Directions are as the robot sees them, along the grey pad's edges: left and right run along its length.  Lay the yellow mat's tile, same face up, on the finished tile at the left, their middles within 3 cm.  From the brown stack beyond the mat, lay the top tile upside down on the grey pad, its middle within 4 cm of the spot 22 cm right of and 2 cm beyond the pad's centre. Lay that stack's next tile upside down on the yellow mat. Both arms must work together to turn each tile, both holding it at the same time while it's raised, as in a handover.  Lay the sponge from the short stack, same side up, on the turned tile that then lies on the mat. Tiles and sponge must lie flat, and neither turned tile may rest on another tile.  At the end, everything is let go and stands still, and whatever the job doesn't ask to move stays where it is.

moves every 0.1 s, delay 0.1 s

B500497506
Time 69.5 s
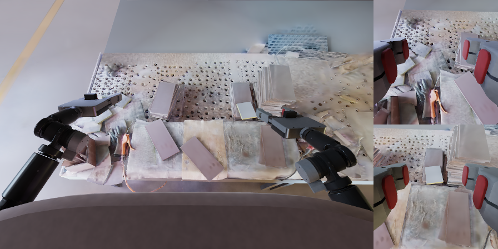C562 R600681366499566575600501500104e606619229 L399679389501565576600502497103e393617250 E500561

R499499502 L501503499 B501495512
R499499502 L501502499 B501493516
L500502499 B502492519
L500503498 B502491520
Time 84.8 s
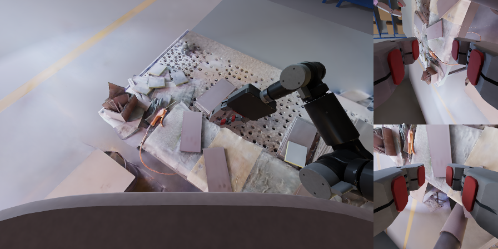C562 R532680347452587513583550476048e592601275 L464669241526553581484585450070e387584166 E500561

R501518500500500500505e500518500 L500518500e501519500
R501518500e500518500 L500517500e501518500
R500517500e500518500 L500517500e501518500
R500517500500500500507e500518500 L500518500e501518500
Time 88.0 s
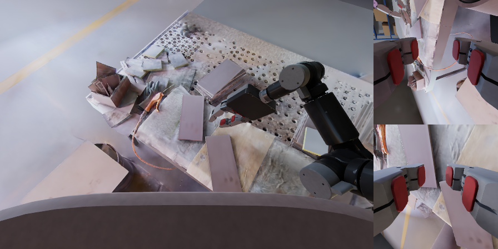C563 R531680349452587512584550477050e592601277 L464670242526553581483585450070e388585167 E500561

R500504500e500505499 L500504500e501504500
R500502501e500504499 L500503500e501503500
R500503501500501500506e500505499 L500503500e501503500
R501503500500501500505e500506498 L500503500e501503499
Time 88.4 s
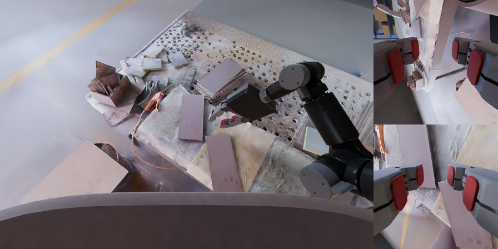C562 R536679353452587513583550476053e596601280 L469669246526553581483585450071e392584171 E500561

Re500506499 Le500503499
Re500505500 Le500502499
R500501500500500500506e500503499 Le501502500
Re500501499 Le501501500
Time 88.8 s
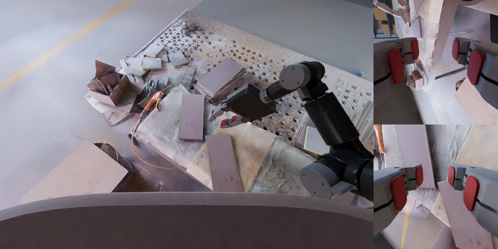C562 R537679352452587512583549476052e596600280 L469668246526553581484585449071e392584171 E500561

Re500501499 Le501501500
R500500500500500500507
hold
hold
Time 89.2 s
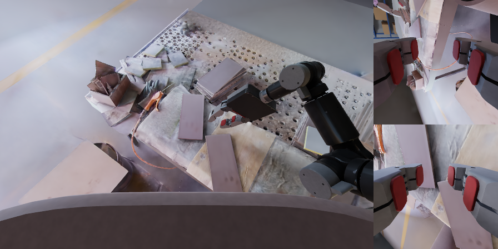C562 R537679352452587512584549476047e596600280 L469668246526553581484585449071e392584171 E500561

hold
R500500500500500500508
hold
hold
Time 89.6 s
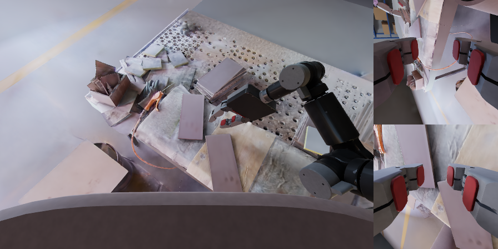C562 R537679352452587512584549476047e596600280 L469668246526553581484585449070e392584171 E500561

R500501500500500500507
hold
hold
hold
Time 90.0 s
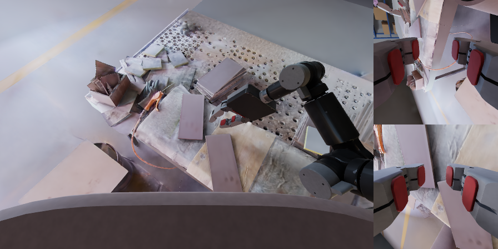C562 R537679352452587512584549476047e596600280 L469668246526553581484585449070e392584171 E500561

R500500500500500500506
hold
hold
R500501500500500500506
